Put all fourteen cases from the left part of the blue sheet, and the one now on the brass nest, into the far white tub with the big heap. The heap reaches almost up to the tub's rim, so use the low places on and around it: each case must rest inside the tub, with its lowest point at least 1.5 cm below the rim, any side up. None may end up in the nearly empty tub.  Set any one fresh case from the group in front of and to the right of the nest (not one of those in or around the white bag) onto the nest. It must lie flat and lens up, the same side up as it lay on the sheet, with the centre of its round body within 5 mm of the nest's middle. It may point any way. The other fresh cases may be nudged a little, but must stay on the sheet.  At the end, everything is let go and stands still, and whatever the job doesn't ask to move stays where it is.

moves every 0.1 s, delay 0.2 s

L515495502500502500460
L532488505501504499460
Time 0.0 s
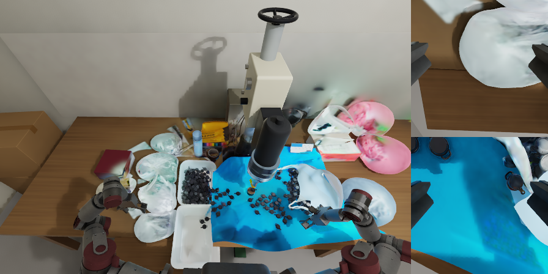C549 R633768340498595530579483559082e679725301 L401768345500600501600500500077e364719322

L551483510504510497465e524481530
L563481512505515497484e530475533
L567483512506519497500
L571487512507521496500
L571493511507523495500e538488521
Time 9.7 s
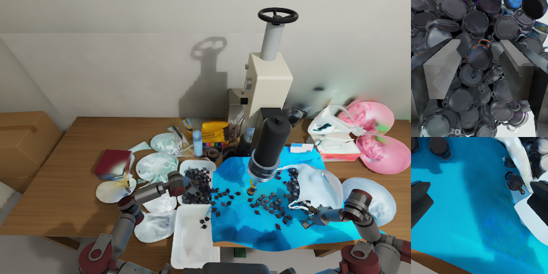C549 R633768340498595530579483559082e679725301 L486787386531593520555500417038e407718339

L522447484501492500500
L537464471501492500500
L549484461501491500500
L546501462501495500500
L539509467501498500500
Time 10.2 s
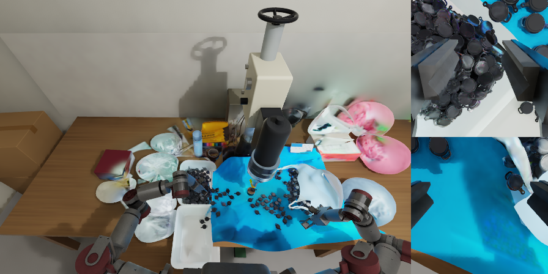C549 R633768340498595530579483559082e679725301 L499770375527593525569499428040e415713341

L522515480
L509518492
L501511498
L500503499
hold
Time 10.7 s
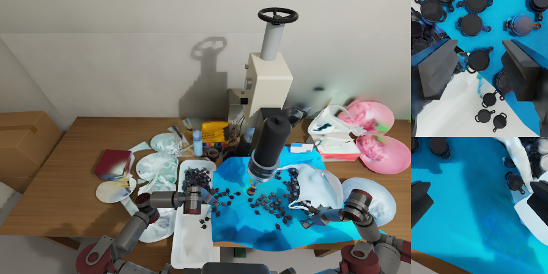C549 R633768340498595530579483559082e679725301 L509776365526593526570500429040e426715338

hold
L500507500
L499514502
L498513501
L499509500
L500506500
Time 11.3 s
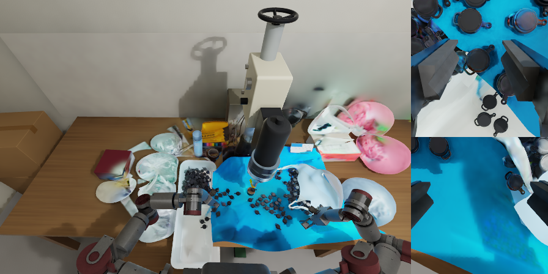C549 R633768340498595530579483559082e679725301 L509780366527593526570500429040e426717337

L500504500
L499502500500499500471
L499501500500499500471
L500501500500500500482
L500501500500500500489
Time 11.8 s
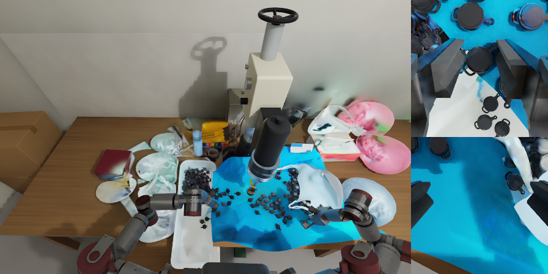C549 R633768340498595530579483559082e679725301 L509782366527593527571500429023e425718337

L500501500500500500489
L500500500500500500489
L500489500
L500478500500499500490
L499478503500497500490
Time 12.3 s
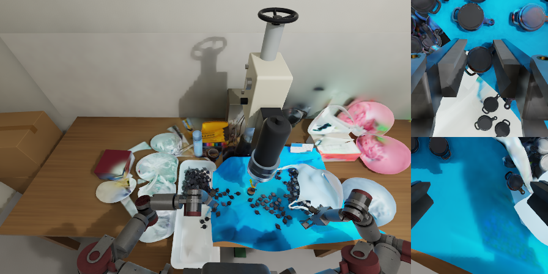C549 R633768340498595530579483559082e679725301 L509779367526593527571500430023e425717338

L497483506500496500490
L477491512500492500490
L458497518500488500490
L443505522500484500490
L436510524500482500490
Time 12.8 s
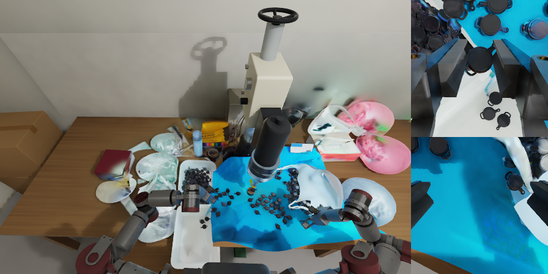C549 R633768340498595530579483559082e679725301 L497774372522593530581500441023e420716339

L450524519500485501490
L467536512500489501490
L484532504500495500490
L494524500
L499516499
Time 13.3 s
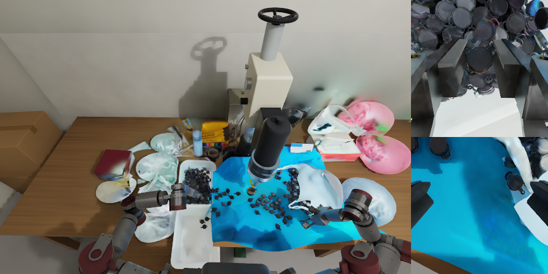C549 R633768340498595530579483559082e679725301 L479786380516593534591500458023e407722337

L499511500
L500505500500500500514
L500502500500499500514
L500500500500500500511
hold
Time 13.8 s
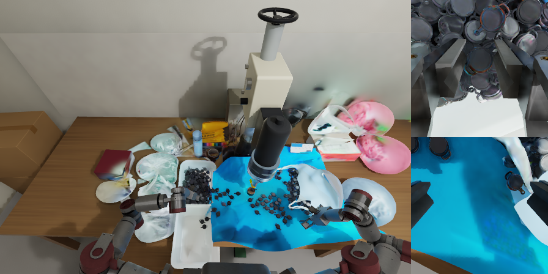C549 R633768340498595530579483559082e679725301 L479790380515593535591500459035e406725335

hold
hold
L500485500500504500511
L501471500500508500511
L505464499500516500507
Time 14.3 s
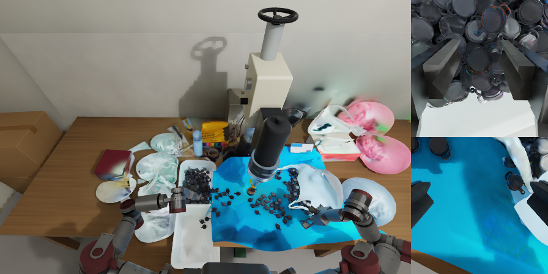C549 R633768340498595530579483559082e679725301 L479788379516593534590500456040e405723336

L508464495500524500500
L512470492500525499500
L516478489500525499500
L519485487500525500500
L520490485500524500500
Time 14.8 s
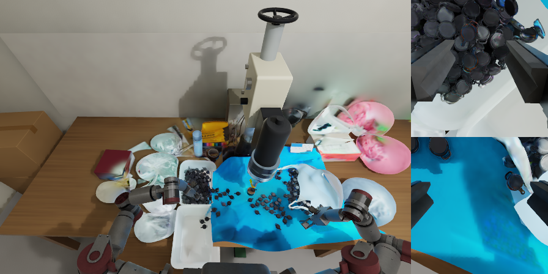C549 R633768340498595530579483559082e679725301 L485772374529593522559501419046e403715340

L521493485500524499500
L522496484499525499500
L522498482499525500500
L523499482500525500500
L525500481500525500500
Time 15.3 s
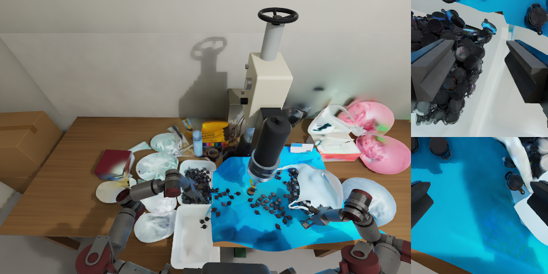C549 R633768340498595530579483559082e679725301 L494770367536593507519500402046e407711342

L527501479499525500500
L529506477499521500500
L529510477499517500500
L518514486500510500500
L508516494
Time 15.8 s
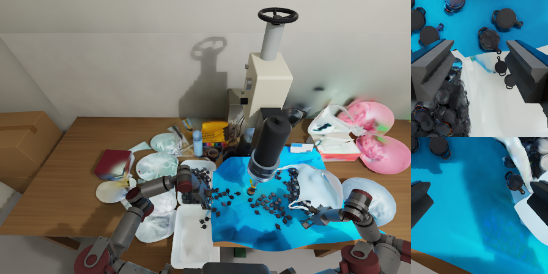C549 R633768340498595530579483559082e679725301 L508772356536593491476500403046e418709342

L502510497
L500503499
hold
hold
L501506499
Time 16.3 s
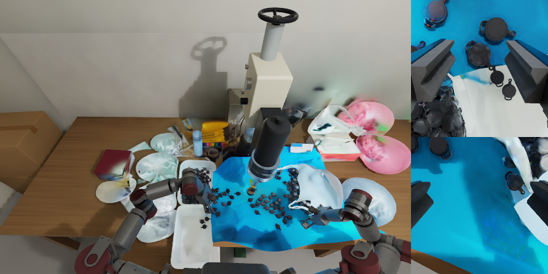C549 R633768340498595530579483559082e679725301 L510777354535593490474500403046e421711341

L502513499
L502513499
L501509499
L500506499
L500504500
L500502500500500500465
